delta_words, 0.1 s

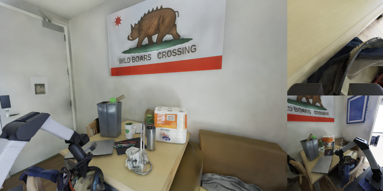R -364 554 623, 54 84 -4, 30 -24 -92, 8. Camera 572, 0 12 99, 100 1 0

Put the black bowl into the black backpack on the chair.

R left 4 down 4 near 9 tipnear 2 tipleft 1 close 8
